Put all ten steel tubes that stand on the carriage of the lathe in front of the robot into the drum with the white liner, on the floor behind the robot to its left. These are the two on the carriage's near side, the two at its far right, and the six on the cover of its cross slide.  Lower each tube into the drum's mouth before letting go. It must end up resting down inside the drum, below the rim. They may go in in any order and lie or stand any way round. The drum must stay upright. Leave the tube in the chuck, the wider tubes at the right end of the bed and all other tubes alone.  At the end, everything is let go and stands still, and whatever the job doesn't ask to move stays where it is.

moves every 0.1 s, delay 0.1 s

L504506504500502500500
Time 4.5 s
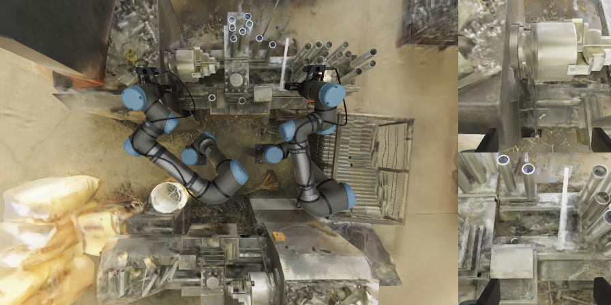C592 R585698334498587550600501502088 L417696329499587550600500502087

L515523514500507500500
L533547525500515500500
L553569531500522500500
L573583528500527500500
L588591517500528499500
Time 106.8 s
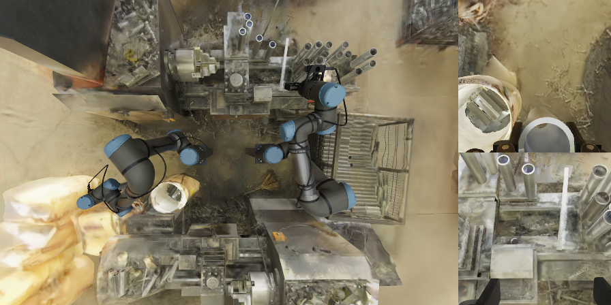C592 R585698334498587550600501502088 L298778175485599500481497598045

L539571427500477497490
L544565440501479497490
L553568441501477498490
L576588428501470497490
L572576447500473497490
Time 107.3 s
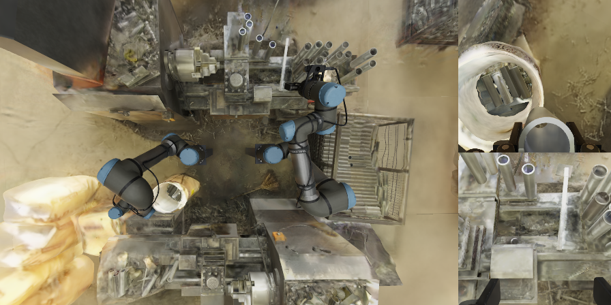C592 R585698334498587550600501502088 L320812142489599495445498584045

L566563461500477497490
L555549474500482498490
L542536484501487499490
L526522492501492499490
L512510497500496500490
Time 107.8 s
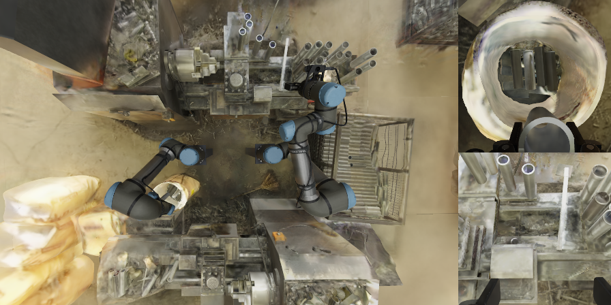C592 R585698334498587550600501502088 L347837127494600493422500562045

L503503500
L501501502
hold
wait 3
L499506498
L495520492
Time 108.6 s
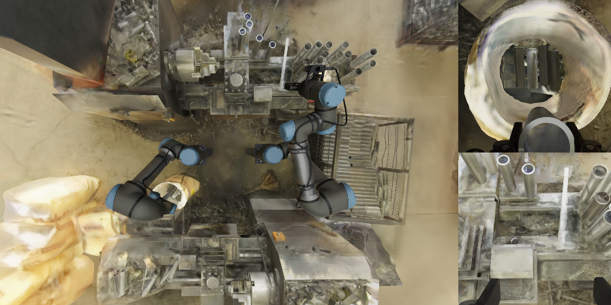C592 R585698334498587550600501502088 L348837127494600493421500561045

L491541483
L488562478
L487581478
L488595482
L491604489
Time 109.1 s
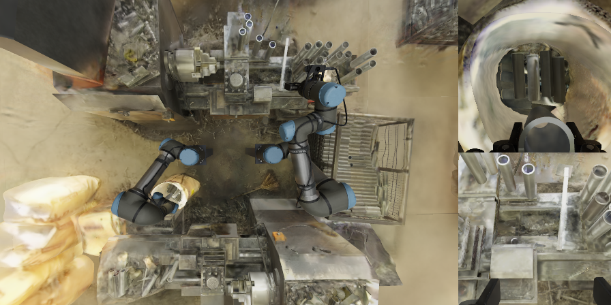C592 R585698334498587550600501502088 L343866118494600493421500561045

L496607498
L500603505
L503590510
L504570512
L503544510
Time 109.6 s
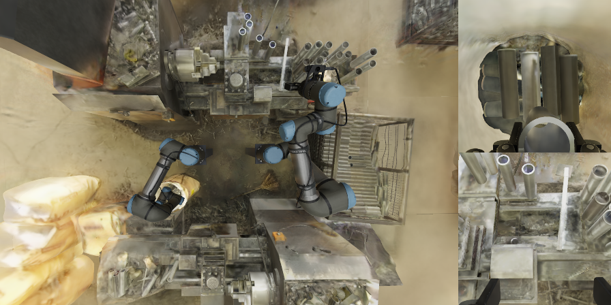C592 R585698334498587550600501502088 L343907119494600493421500561045

L501519505
L500505501
hold
hold
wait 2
L500500500500500500521
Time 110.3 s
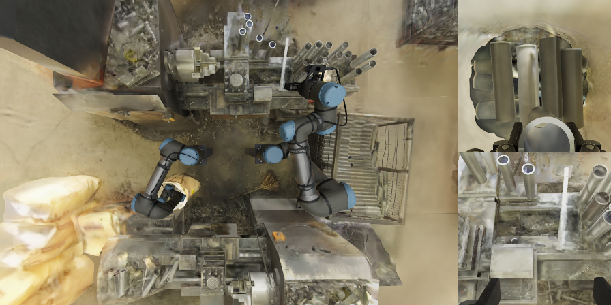C592 R585698334498587550600501502088 L343915121494600493421500561045

L500500500500500500521
L500500500500500500521
L500500500501500500516
L500491500
L500482501
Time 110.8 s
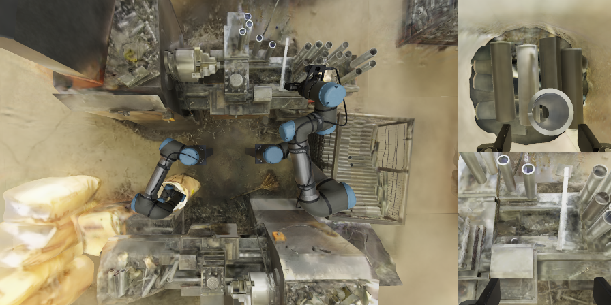C592 R585698334498587550600501502088 L343915121494600493421500561066

L500465500
L500456500
L500445499
L500441499
L500438499
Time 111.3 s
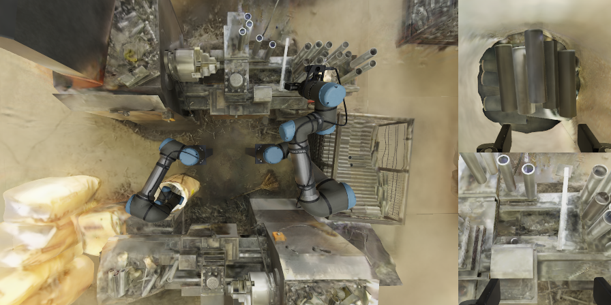C592 R585698334498587550600501502088 L343897121494600494421499561066

L500438499
L497440504499501500500
L494440508499502500500
L487444517500505500500
L483447523501506500500
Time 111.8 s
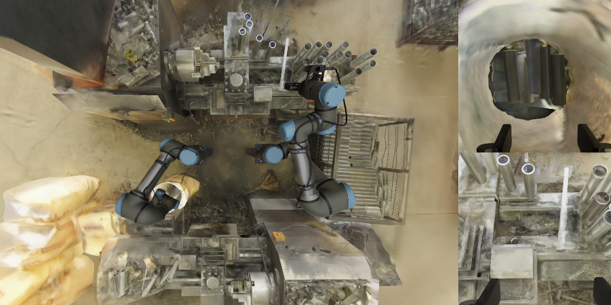C592 R585698334498587550600501502088 L342870123494600493422500563066

L478452531500508500500
L477454533500508500500
L475455534500509499500
L476455534500509499500
L478460531500508500500
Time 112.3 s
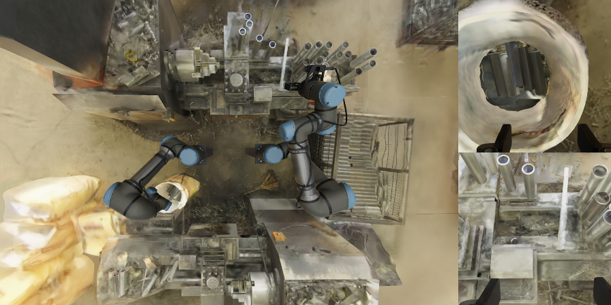C592 R585698334498587550600501502088 L331848137494600494430500572066

L482465527500507500500
L489480515500504500500
L496491507
hold
hold
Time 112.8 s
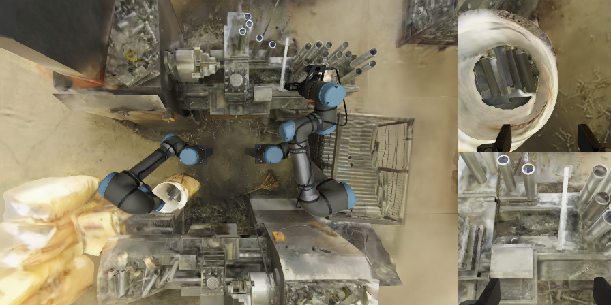C592 R585698334498587550600501502088 L325837145494600494436500577066

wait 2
L496495503500501500500
L482483512500505501500
L463463527499510502500
L445442546499516503500
L435423567499520503500
L431406589499524504500
L456435563499516503500
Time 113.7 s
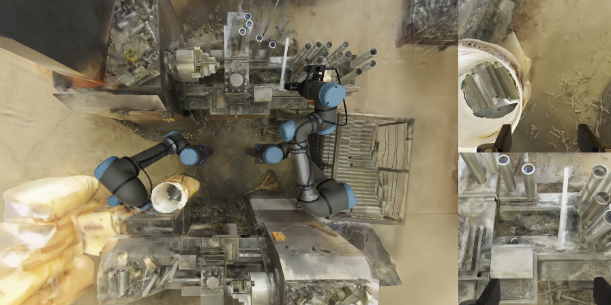C592 R585698334498587550600501502088 L301810168489599496457499590066

L461426578499519504500
L468410605499523504500
L471419594499521504500
L488417600499520503500
L505404621500524504500
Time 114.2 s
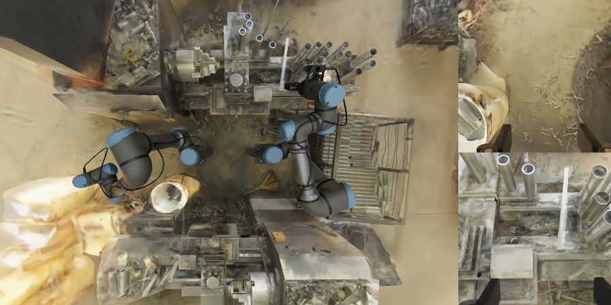C592 R585698334498587550600501502088 L288778205484599499485499599066

L506413607500521504500
L526416604501521504500
L549410613501524503500
L544419599500521504500
L557428584500520504500
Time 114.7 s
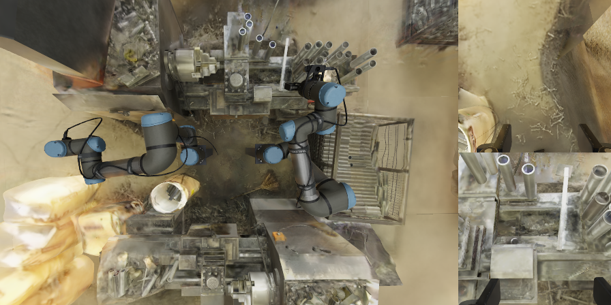C592 R585698334498587550600501502088 L300733261478597507525499597066

L575427583501521504500
L567435573501519503500
L568447555501516503500
L575450547501516502500
L595439553502520503500
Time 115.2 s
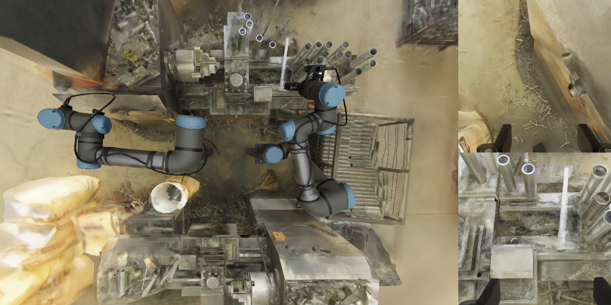C592 R585698334498587550600501502088 L326710288477596513547500588066

L574457533501515502500
L546475518501509502500
L520489507500504501500
L504497502
hold
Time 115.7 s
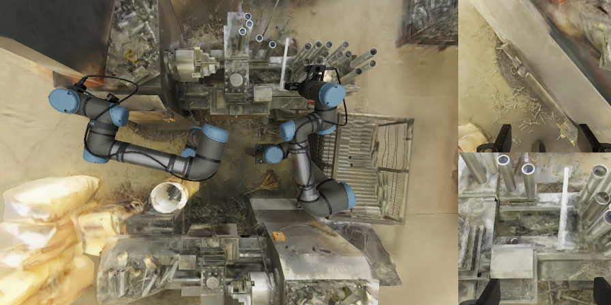C592 R585698334498587550600501502088 L351695300477595518562500578066

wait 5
L500499503
L499499512501503500500
L498499527501506501500
L497499545501510502500
L500499561501513502500
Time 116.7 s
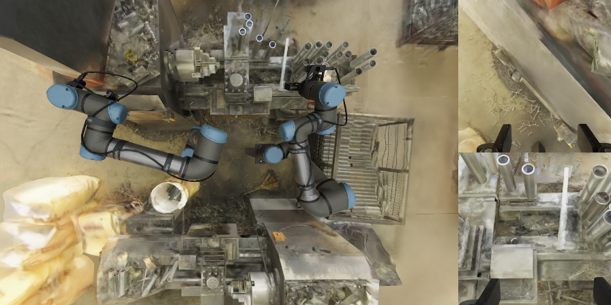C592 R585698334498587550600501502088 L350694309477595521567500574066

L504500576502516502500
L513503590502518502500
L524507604502520502500
L539511615503521502500
L556516623503523502500
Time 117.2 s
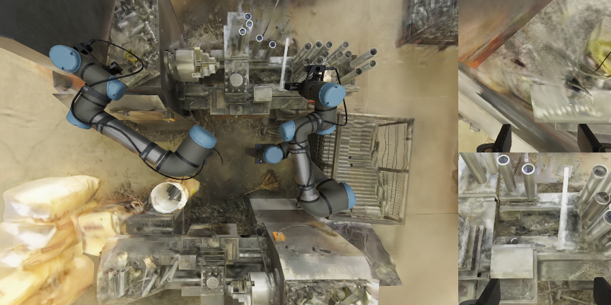C592 R585698334498587550600501502088 L355696346480594529584501555066

L576521627504524502500
L596526627504525502500
L567519580503516501500
L580522575502516500500
L603527579503518500500
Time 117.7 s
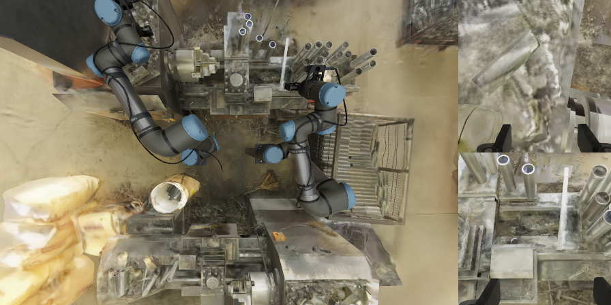C592 R585698334498587550600501502088 L387705397489592539597501524066

L594524569503516500500
L599527557503515500500
L619533555503517500500
L607530547502515500500
L605530534502514500500
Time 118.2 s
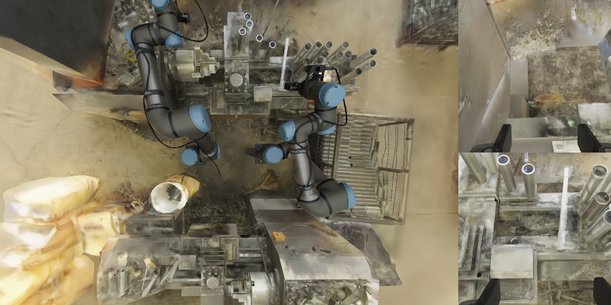C592 R585698334498587550600501502088 L436718428501590544600501496066

L620533528503515499500
L607529523502514499500
L597528512502512499500
L602529506502512499500
L631538503502515499500
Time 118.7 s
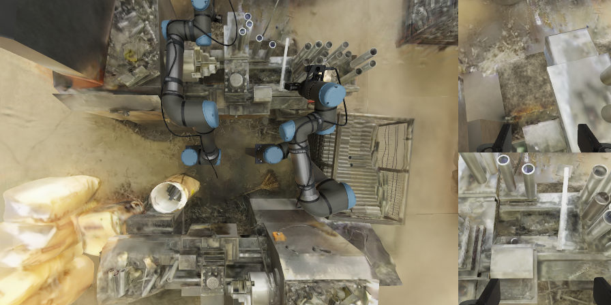C592 R585698334498587550600501502088 L482730439511588546597500476066

L605532496502512499500
L578524493501509499500
L547515494501506499500
L520507498
L504503500
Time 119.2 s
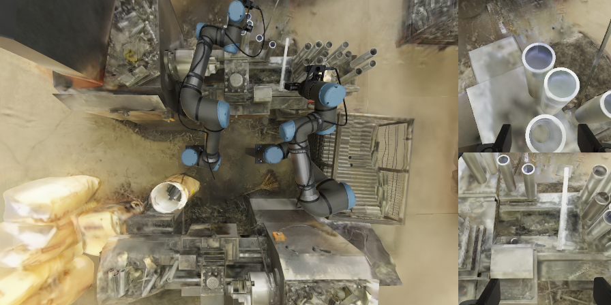C592 R585698334498587550600501502088 L522742439520587546592500461066

hold
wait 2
L500507501
L500512502500499501500
L500511502
L500512501
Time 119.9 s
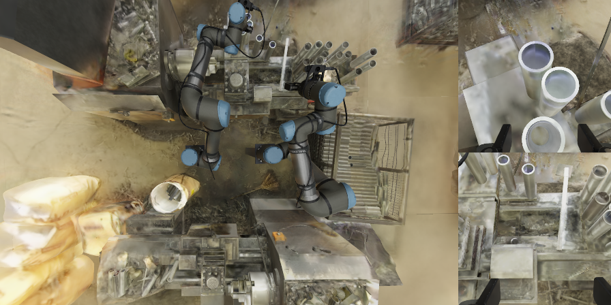C592 R585698334498587550600501502088 L522745439520587546592500461066

L500513500
L500517499
L500517499
L500517500
L500517500
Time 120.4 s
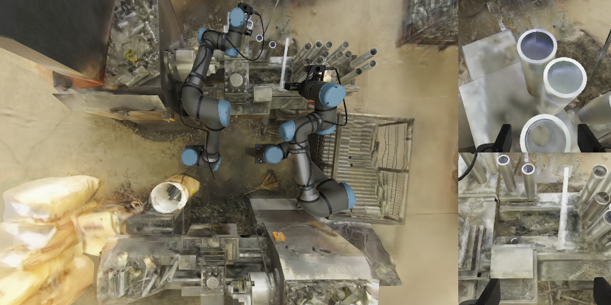C592 R585698334498587550600501502088 L522752439519587546592500461066

L500516500
L500511499
L500505500499500500460
L500500500499500500460
L501499500500500500460
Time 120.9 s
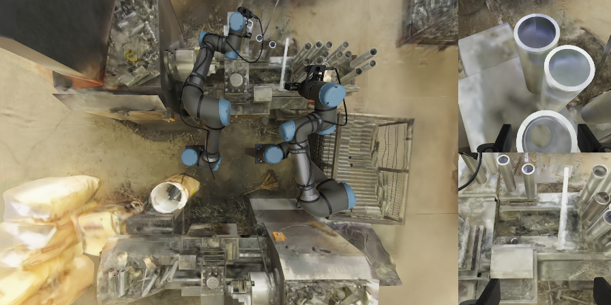C592 R585698334498587550600501502088 L522756439519587546592500461058

L500498500501500500460
L500498500501500500460
L500498500500500500460
L500498500500500500460
hold
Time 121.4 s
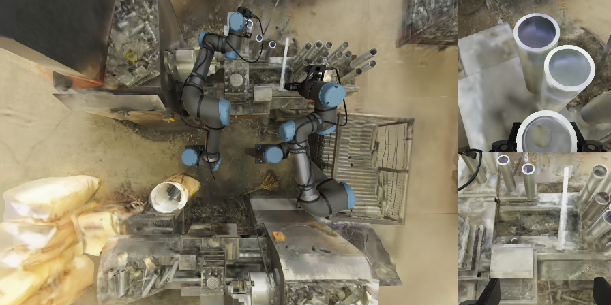C592 R585698334498587550600501502088 L522756439519587546592500461046

L500489501
L500480500
L497464499
L495454497
L488444494500499500490
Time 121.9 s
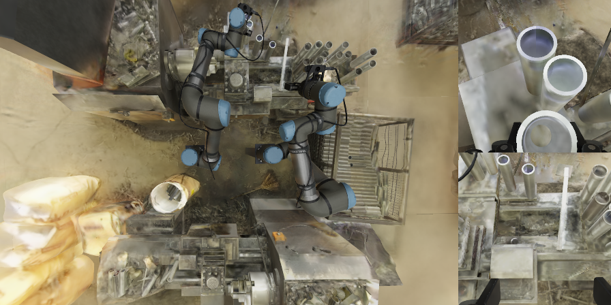C592 R585698334498587550600501502088 L521746439519587546592500461046

L483442491500498499490
L478440488
L477441487501498500490
L476441486501498500490
L475442487500497500490
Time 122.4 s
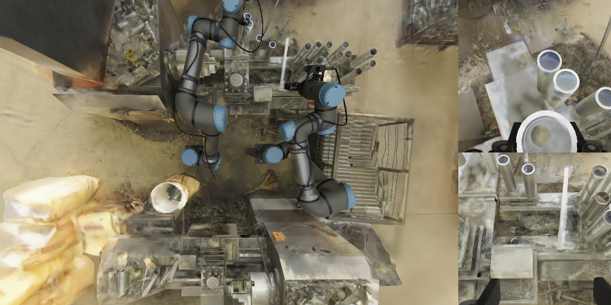C592 R585698334498587550600501502088 L512720433518587546593500464046

L475442486
L476442486500498500490
L478448487501498500490
L481454490
L489473494
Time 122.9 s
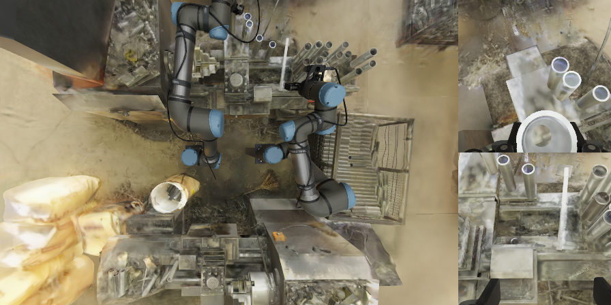C592 R585698334498587550600501502088 L501697427516587547595500467046

L495487498
hold
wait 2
L493498500500498500490
L472494499499496500490
L441489497499492501490
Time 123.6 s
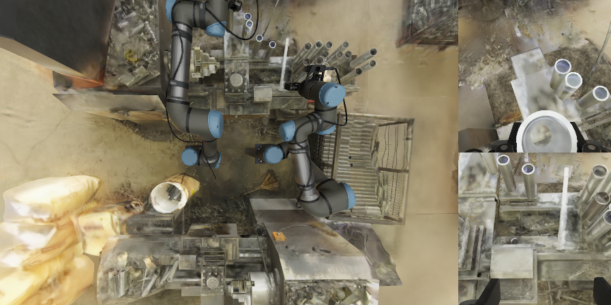C592 R585698334498587550600501502088 L497693426515587547595500469046

L410485492498489501490
L385482484497486502490
L365479471496483501490
L354478456496480501490
L405486466497487501490
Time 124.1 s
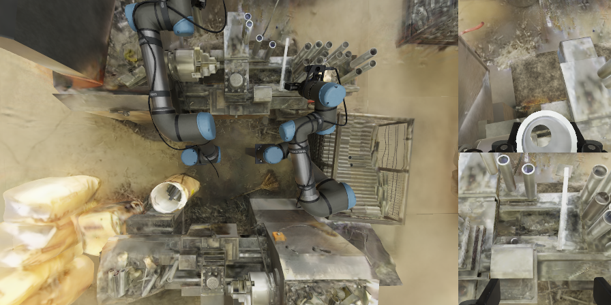C592 R585698334498587550600501502088 L451685418504589545599501489046

L404486455497486501490
L392487437496483500490
L403488443497484500490
L415490434497484500490
L412492416496481499490
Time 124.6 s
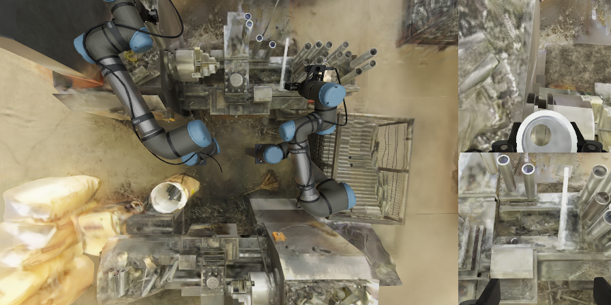C592 R585698334498587550600501502088 L406678394493591541599501514047

L421493424496483500490
L437495421497484499490
L441499408496482498490
L428500372495474497490
L451504380496475497490
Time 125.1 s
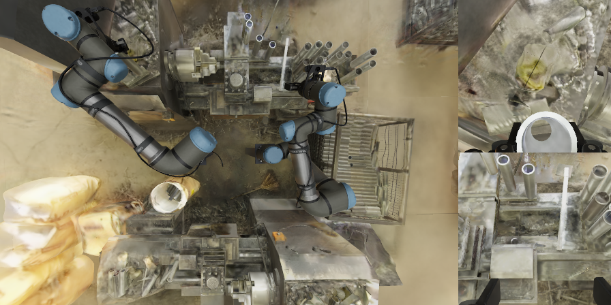C592 R585698334498587550600501502088 L372676352484593532591501543047

L468507389497477497490
L482510400497479497490
L493511414497481497490
L500513430498483497490
L504512445499487498490
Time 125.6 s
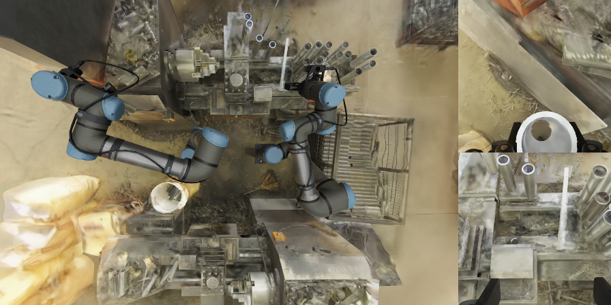C592 R585698334498587550600501502088 L361679301479596519569501573046

L505510461499490498490
L504506477499494499490
L501503491499497499490
L500502498
hold
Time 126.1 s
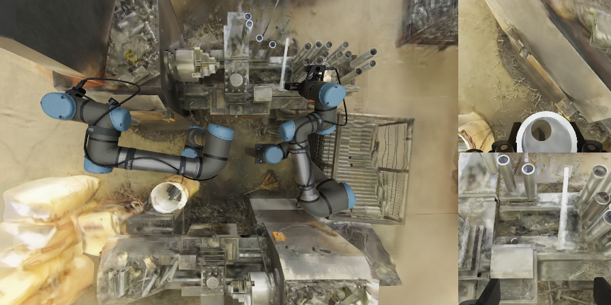C592 R585698334498587550600501502088 L363682291478596516562500579046

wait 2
L495503499
L481509495500497499490
L459518488500493499490
L437529478500488498490
L420541465499484498490
L409553449499481497490
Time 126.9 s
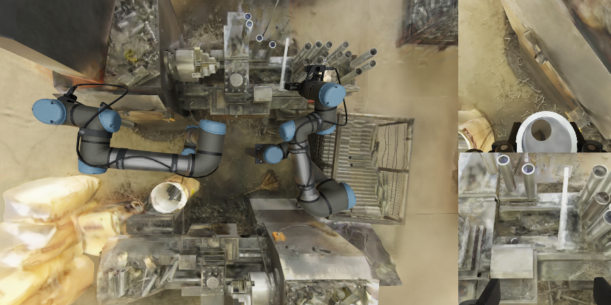C592 R585698334498587550600501502088 L347689285478597514553500585046

L403564432499478497490
L403576413499475497490
L409587395499473497490
L447559428500483498490
L456565418500482497490
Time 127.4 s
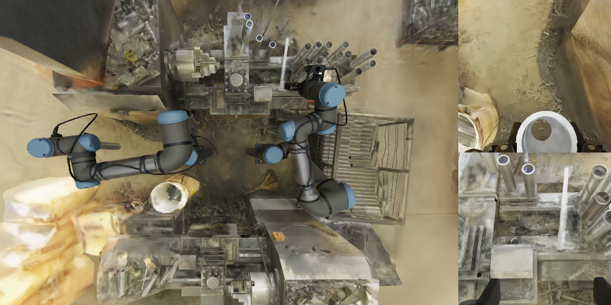C592 R585698334498587550600501502088 L305721249479598505519499598046

L462580398500478497490
L468572407500480497490
L484573408500481498490
L496585392501478498490
L499576404500481497490
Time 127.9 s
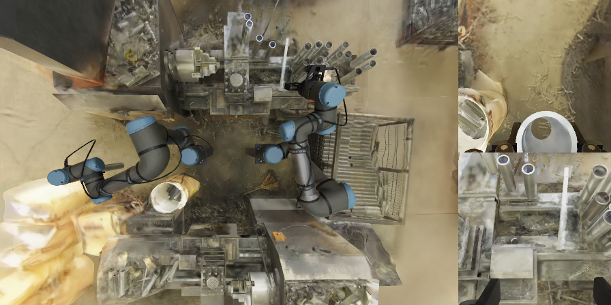C592 R585698334498587550600501502088 L292757201482598498485499599046

L514575410501481497490
L528584404501478497490
L528575413501480497490
L537570427501482498490
L550575426501481498490
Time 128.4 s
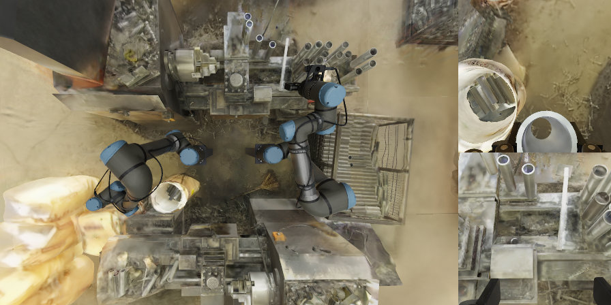C592 R585698334498587550600501502088 L302788165487599495458499591046

L546566436501483498490
L548559449501484498490
L555561452501483498490
L576577443501478497490
L567563460501482498490
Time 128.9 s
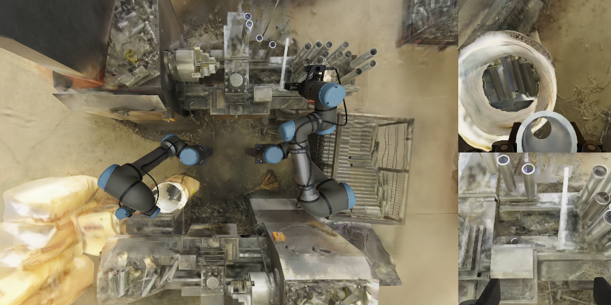C592 R585698334498587550600501502088 L326819137491599493434500575046

L556550473501486499490
L543537482501490499490
L526522491501493499490
L512510497501497499490
L503503500
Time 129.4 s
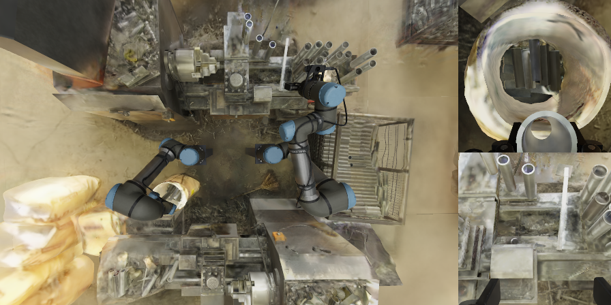C592 R585698334498587550600501502088 L347837127495600493421500562046

L501502501
hold
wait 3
L499504497
L495517491
L490536483
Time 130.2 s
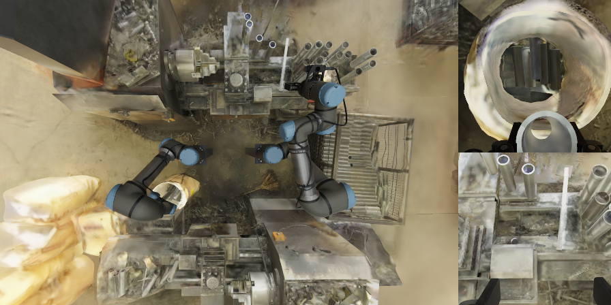C592 R585698334498587550600501502088 L347839126495600493421500561046

L486557477
L484573476
L484586478
L486594484
L490597491
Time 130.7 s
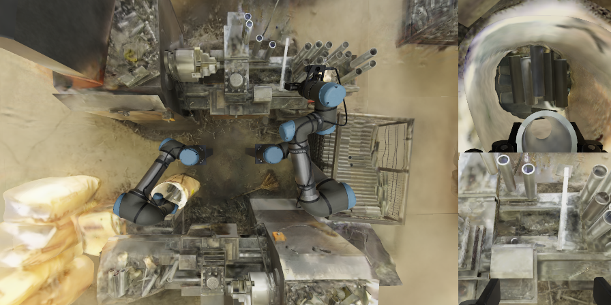C592 R585698334498587550600501502088 L341868116495600493421500561046

L494594498
L498583503
L500565506
L501541506
L500518503
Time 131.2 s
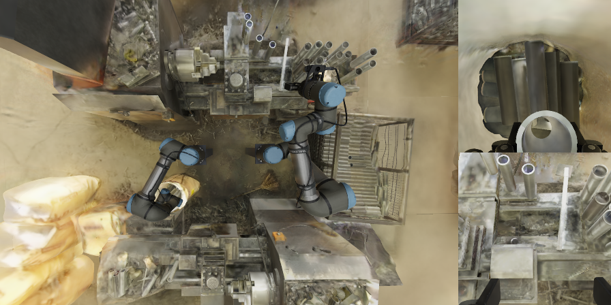C592 R585698334498587550600501502088 L339907116495600493421500561046

L500504501
hold
hold
hold
L500500501500500500519
L500500501500500500519
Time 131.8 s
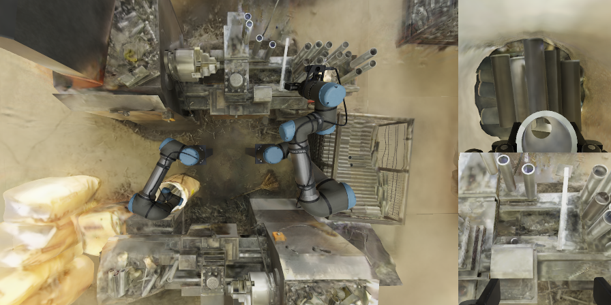C592 R585698334498587550600501502088 L339908116495600493421500561046

L500499500500500500519
L500499500500500500515
L500490500
L500480500
L499463499
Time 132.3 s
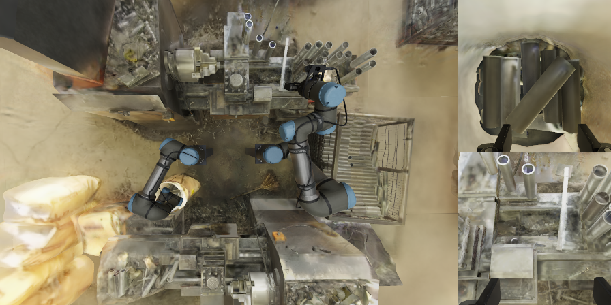C592 R585698334498587550600501502088 L339906116495600493421500561065

L499454499
L499442499
L500438500
L498434503
L497435507500501500500
